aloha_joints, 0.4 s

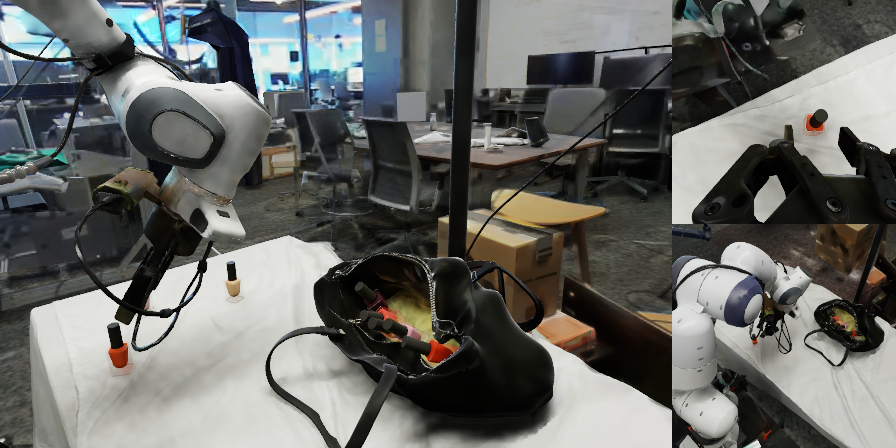R joints 12 18 3 -125 22 112 26, 391 192 112, -53 23 -82, 43 90 -3, 50. Camera 319 -477 421, 51 80 -31, 84 -55 -4
[0.218, 0.312, 0.046, -2.176, 0.388, 1.962, 0.452, 0.59]

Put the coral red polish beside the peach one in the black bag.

[0.219, 0.340, 0.058, -2.162, 0.428, 1.977, 0.447, 0.58]
